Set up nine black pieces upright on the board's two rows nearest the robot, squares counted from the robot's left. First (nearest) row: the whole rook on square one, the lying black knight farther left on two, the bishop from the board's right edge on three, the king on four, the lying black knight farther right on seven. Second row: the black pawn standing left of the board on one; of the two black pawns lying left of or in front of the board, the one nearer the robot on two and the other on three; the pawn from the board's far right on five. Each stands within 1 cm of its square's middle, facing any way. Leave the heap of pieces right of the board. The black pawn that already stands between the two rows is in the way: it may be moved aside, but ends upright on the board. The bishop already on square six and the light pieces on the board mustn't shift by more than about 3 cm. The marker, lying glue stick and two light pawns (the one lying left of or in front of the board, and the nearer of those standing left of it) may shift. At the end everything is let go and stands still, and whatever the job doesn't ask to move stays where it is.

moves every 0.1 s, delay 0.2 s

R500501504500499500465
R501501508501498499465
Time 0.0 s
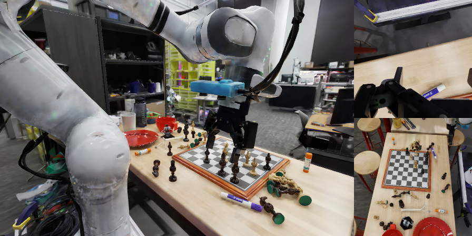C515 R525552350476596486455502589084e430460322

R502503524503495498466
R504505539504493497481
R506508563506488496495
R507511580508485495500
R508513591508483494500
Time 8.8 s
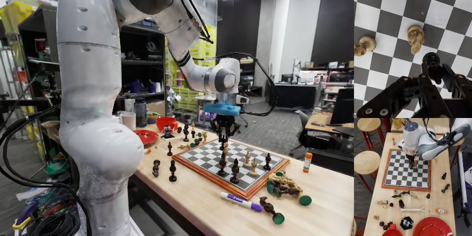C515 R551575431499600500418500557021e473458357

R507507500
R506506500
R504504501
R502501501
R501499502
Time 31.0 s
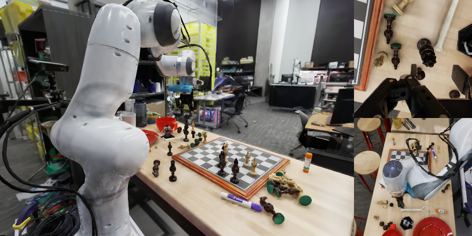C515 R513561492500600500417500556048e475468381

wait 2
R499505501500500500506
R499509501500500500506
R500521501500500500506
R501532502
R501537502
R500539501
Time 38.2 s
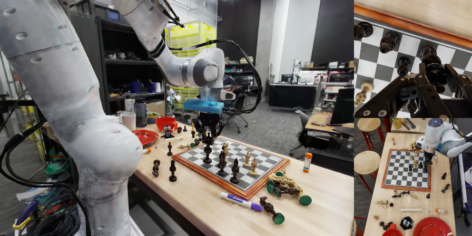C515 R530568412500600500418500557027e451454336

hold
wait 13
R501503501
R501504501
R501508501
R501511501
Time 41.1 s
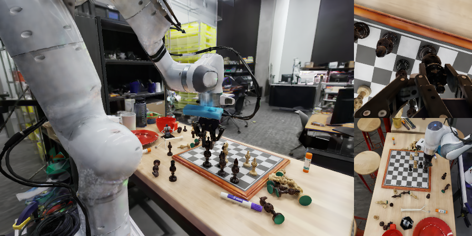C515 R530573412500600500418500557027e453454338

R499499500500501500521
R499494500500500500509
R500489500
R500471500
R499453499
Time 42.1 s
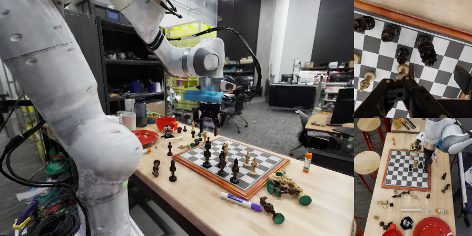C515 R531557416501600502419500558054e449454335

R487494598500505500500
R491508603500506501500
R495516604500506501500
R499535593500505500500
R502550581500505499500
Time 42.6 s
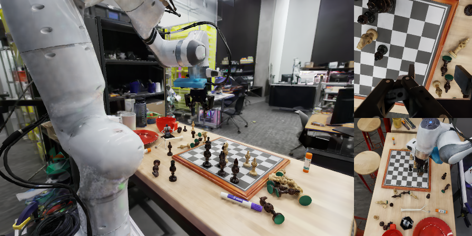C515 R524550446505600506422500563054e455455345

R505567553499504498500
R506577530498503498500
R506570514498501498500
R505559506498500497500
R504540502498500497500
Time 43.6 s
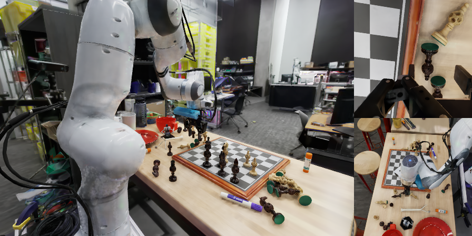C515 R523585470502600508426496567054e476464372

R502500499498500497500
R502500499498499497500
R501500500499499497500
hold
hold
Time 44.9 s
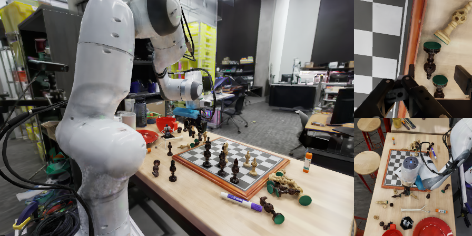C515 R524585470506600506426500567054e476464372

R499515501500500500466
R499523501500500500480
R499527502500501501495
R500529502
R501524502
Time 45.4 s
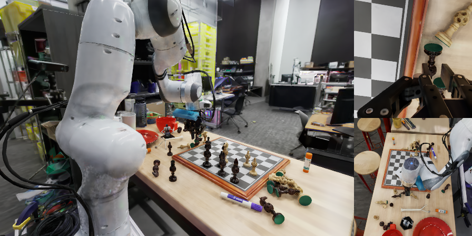C515 R524588470506600507426500567019e476464373

R501520502
R501514502
R500509502
R500506502
R500504502
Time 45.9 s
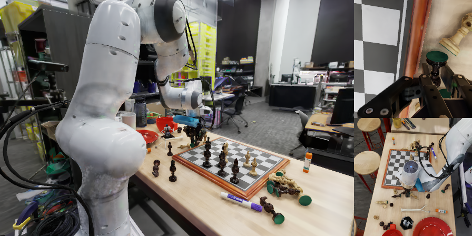C515 R524595470505600506426500567019e479466376

R500503502
R500503502
R500503502
R500503502
R501503502
R501502502
R501501502
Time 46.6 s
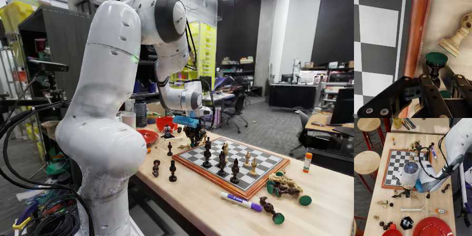C515 R524596470505600506426500568019e479467376

hold
R501499501
hold
hold
hold
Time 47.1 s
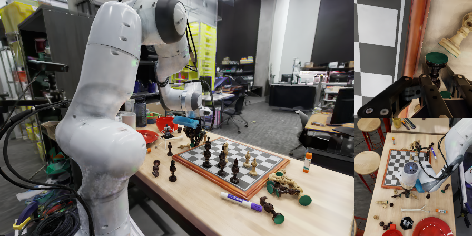C515 R524597471505600507426499568019e479467377

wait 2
R500500500499499500481
R500500500499499500481
R500500500499500500481
R499500499499500500488
R499499499500500500488
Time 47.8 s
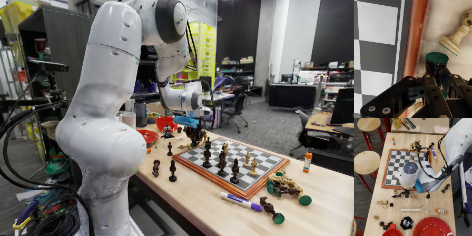C515 R524596471506600507426500567012e479467377

R500499499500500500488
R500495499
R500491499
R503481498500504500490
R506472497500508500490
R520467494500525501490
R531466490500540501490
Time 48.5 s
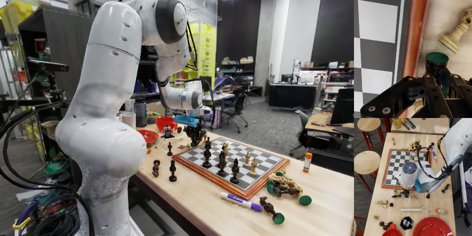C515 R525595471506600506427500569012e479467377

R539468488500551501490
R542472489500555501490
R542474490501556501490
R542475492501557501490
R540486495502554500490
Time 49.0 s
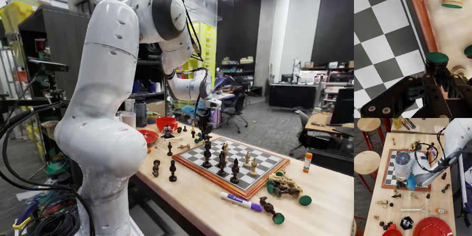C515 R539585467508600500474502597012e479466375

R537496497502551500490
R526514501502536501490
R515528503501523501490
R506531505501513502490
R501528507502507502490
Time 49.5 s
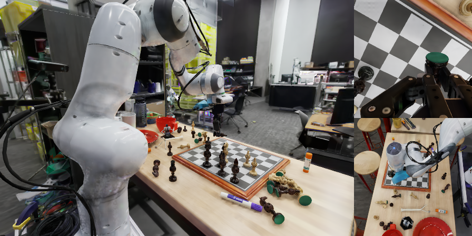C515 R554581463509599495537501593012e482468377

R500520508503504501490
R500513507503502501490
R499508506503501501490
R499507505503501501490
R499504505503501501490
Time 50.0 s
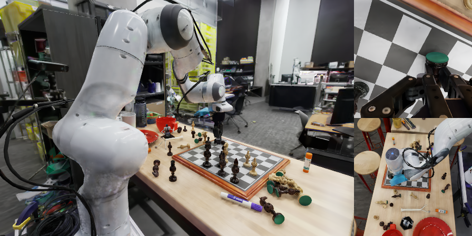C515 R555590463509599493544502590012e485472381

R499503505503501501490
R499502505503501501490
R499501505503501501490
R499501505503501501490
R498501504503501501490
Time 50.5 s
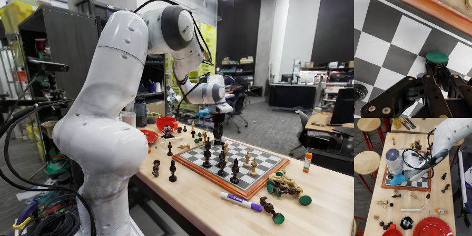C515 R555591463509599494544502590012e485472382

R498501503
R498501501
R498501499
R498500499
R499500498
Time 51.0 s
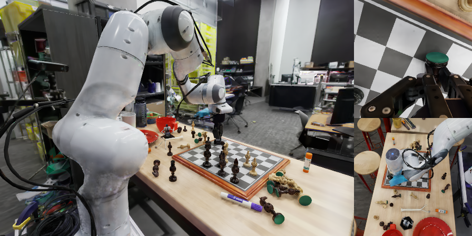C515 R555591465508600496545500589012e485473382

R499500498
R499500498
R499499498
R499499498
R499499498
R499499498
R499499498
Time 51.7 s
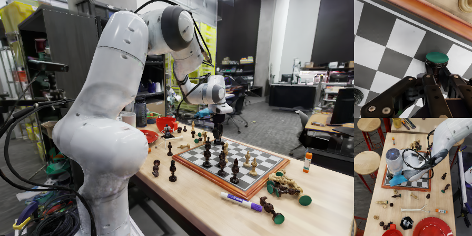C515 R555592465508600496545500589012e485473382

R499499498
R499499498
R499499498
hold
hold
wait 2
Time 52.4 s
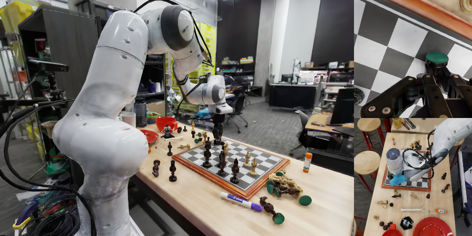C515 R555592464508600496545500589012e485472382

hold
R500499501500500500523
R500499501500500500523
R500499501500500500523
R500499501500500500514
R500494501
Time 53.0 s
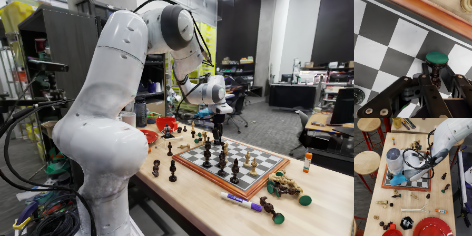C515 R555592464508600496545500589026e485472381

R500489501
R502479499502500505500
R505472497504500510500
R517473493509500521500
R528477489514500531500
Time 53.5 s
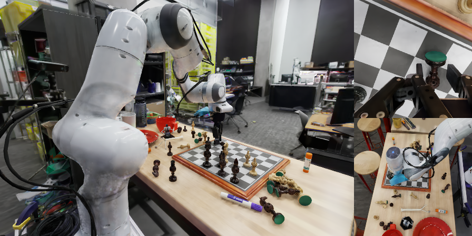C515 R554589464506600498545500589035e485472380

R538484487518500537500
R544490488520500540500
R546496493521500541500
R545501498521500542500
R541505503521500541500
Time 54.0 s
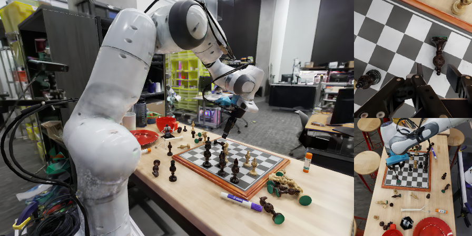C515 R561578456464592517545501589035e496475374

R538508505520500540500
R526513508515500528500
R515517510509500517500
R508514511504500507500
R502505510501499503500
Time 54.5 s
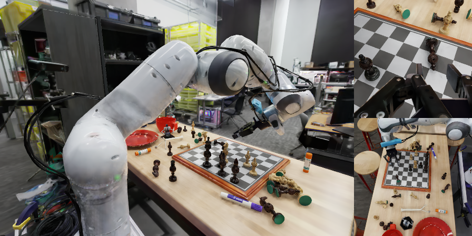C515 R571577453427558536545500589035e521499371

R503499506
R504499502
R505502500
R505505498
R505506498498502502500
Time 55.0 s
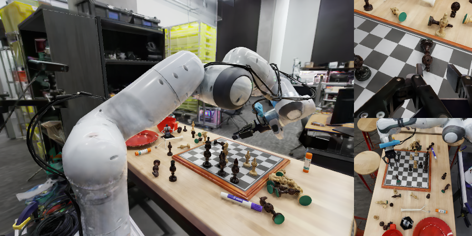C515 R571578457425555537543498590035e524507372

R505505498
R504503498
R502501499
hold
hold
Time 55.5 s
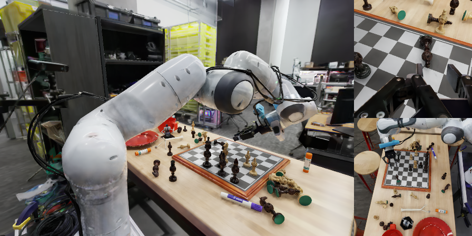C515 R572580456424554537545500590035e525509372

hold
hold
R499500498
R499500498
R499500498
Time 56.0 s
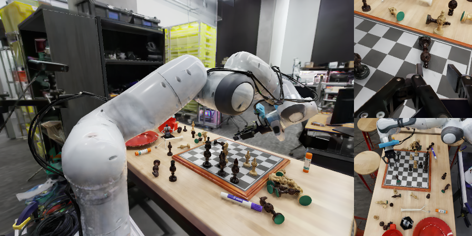C515 R572579457424553538545500589035e525510372

hold
hold
hold
hold
hold
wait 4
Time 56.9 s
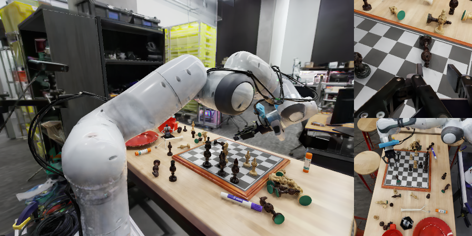C515 R572579456425554537545500590035e525510372

hold
hold
hold
hold
hold
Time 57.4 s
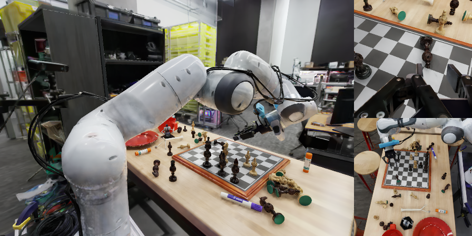C515 R572579456424554537544501590035e525509372

hold
R498503501500500499514
R495505502500500499514
R487511506500500499514
R480515510
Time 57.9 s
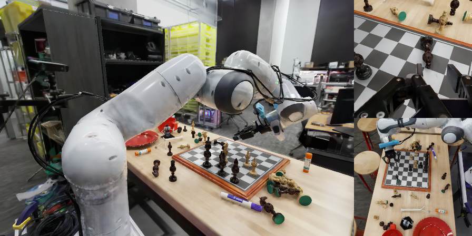C515 R571579456424554537544501590041e525508372

R474519513
R470521515
R473518514
R476515512
R483510509
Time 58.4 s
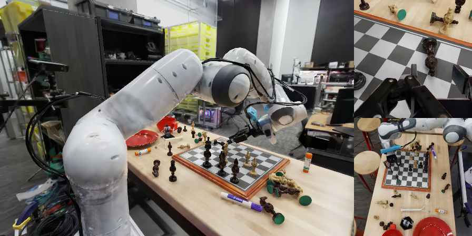C515 R564586459424555536544502590049e523505373

R488506508503501500500
R493503507503501500500
R496501507503501500500
R499500507503502500500
R500499507503502500500
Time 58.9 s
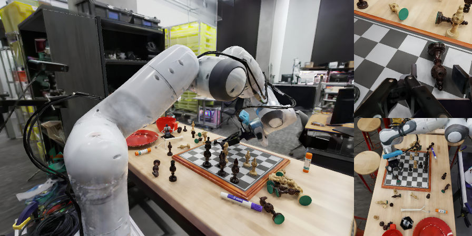C515 R557590461424555534543503590049e520501374

R501499507504502500500
R501498507504502500500
R502498507504502500500
R501498506503501500500
R501499504
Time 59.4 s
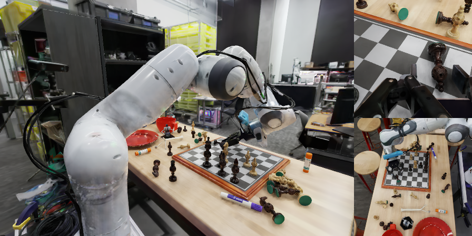C515 R557590462424555535543502590049e520501374

R501499502
hold
hold
hold
hold
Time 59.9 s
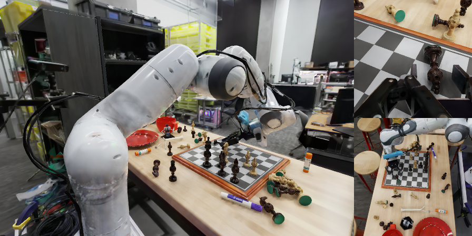C515 R557590463424554537544500590049e520501374

R501501500500500500460
R501501500500500500460
R501500500500500500460
R500500500500500500467
R500500500500500500479
R500499500500500500479
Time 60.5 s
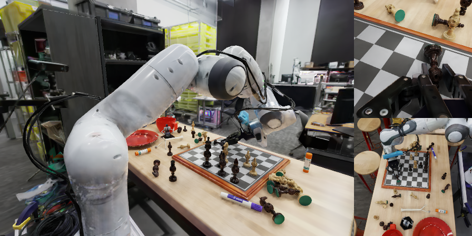C515 R557590463425554537544500590021e520501374

R500496500500500500479
R500493500
R499485499499500498490
R498477498499500497490
R490476491498499487490
R482478485498498479490
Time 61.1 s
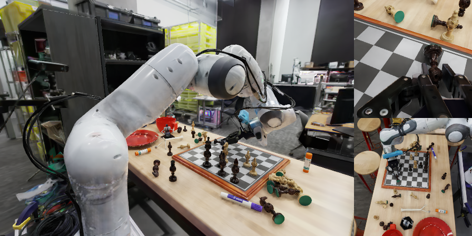C515 R558588463425555537544499590021e519499374

R474482477496496471490
R467485470494495467490
R464488465493494465490
R464491463493493465490
R465494461492493466490
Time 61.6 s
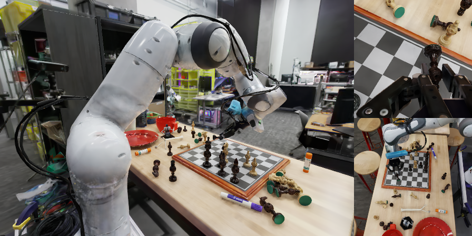C515 R555581462443574537542487590021e505481372

R468496462492492466490
R470496464492492466490
R471496467492492466490
R471494469491493467490
R471493471491493467490
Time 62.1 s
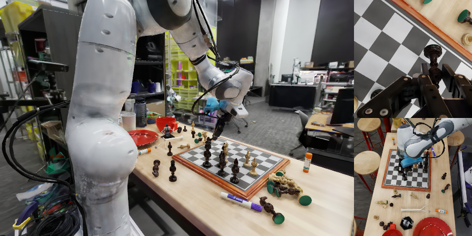C515 R545579453478594527527479594021e481462363

R471491473491493468490
R471490475491493468490
R472489476491493468490
R473488477491494468490
R475489477490494468490
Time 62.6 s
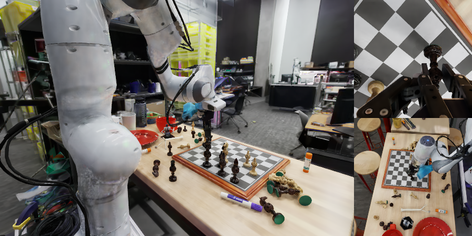C515 R536578443517598515510484598021e464456354

R479489477489494468490
R484496479490495471490
R489502481491496474490
R497504487494498482490
R502504494497499489490
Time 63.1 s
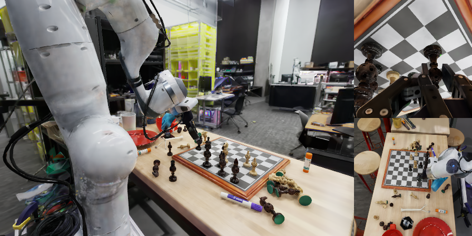C515 R525578436550586505498496600021e451454348

R507499499499499493490
R509496502500499494490
R507496503500499495490
R506496504500499496490
R505496504500499496490
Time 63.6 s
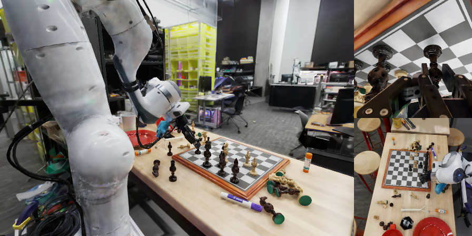C515 R523580433558581502496500600021e449455349

R505496504500499496490
R504496504500500497490
R503496504
R503497504
R502498503
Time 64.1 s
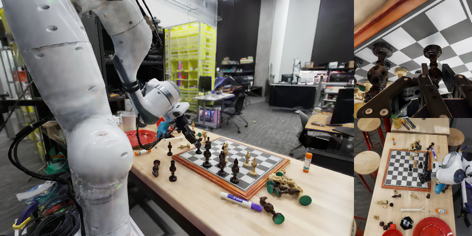C515 R524580433560580502496501600021e448455349

R501500502
hold
hold
hold
hold
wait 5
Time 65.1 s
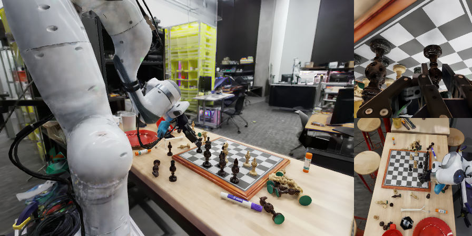C515 R525579434561579502496501600021e448455350

hold
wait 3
R500501500
R500503500
R500508500
R500511500
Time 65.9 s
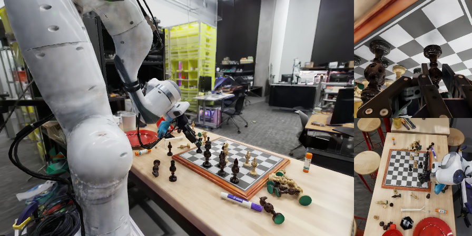C515 R525579434561579502496501600021e449455350

R500513500
R500512500
R501509500
R501506501
R501503501
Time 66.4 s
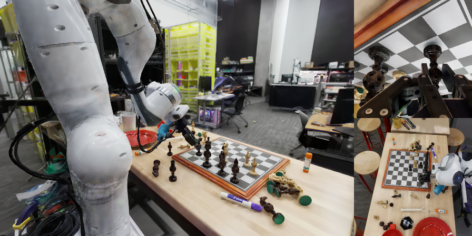C515 R524583434561579502496501600021e452455352

hold
hold
hold
hold
R500500499500500500528
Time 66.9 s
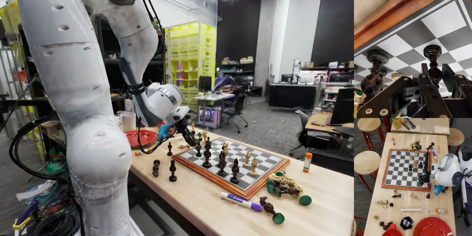C515 R524584434561579502496501600021e453455353

R500500499500500500528
R500500499500500500528
R499500499500500500520
R497497499500500500508
R495494499
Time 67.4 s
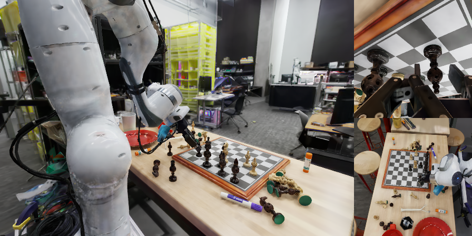C515 R525584434561579502496501600044e453455353

R489486499
R483477499
R484465507496495503500
R487455514492490505500
R495458529488483510500
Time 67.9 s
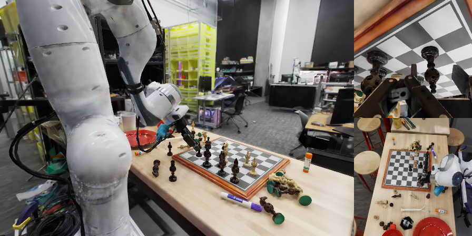C515 R522583435559580502496501600048e452455352

R501465543485479515500
R505480555483475519500
R506493565482473522500
R505506571482471525500
R505514575483470527500
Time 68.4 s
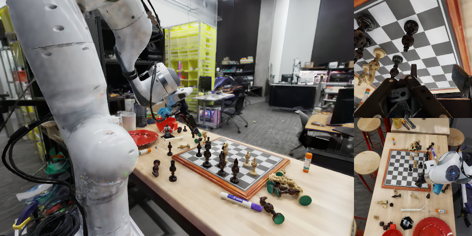C515 R522568447550587500473515595048e452455351

R505520576485470527500
R505523575486470527500
R502531562490474523500
R498537550493479520500
R494538535496485515500
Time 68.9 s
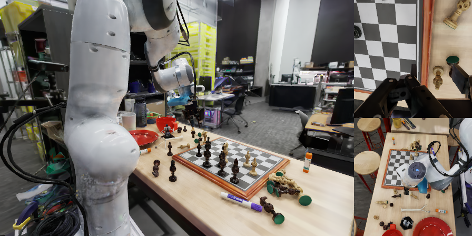C515 R527571471525597495436521574048e474462368

R491534523497489512500
R490523514498493508500
R490514508499495506500
R490505506499496504500
R490500504500496503500
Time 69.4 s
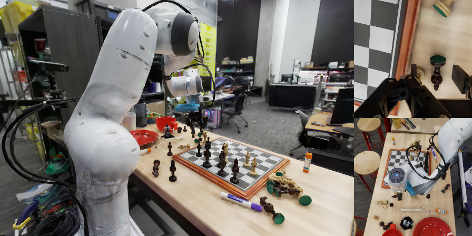C515 R529585481512599492424514563048e487472380

R491498504500496503500
R491498504500497503500
R491498503500497503500
R491499503500497503500
R492499502500498502500
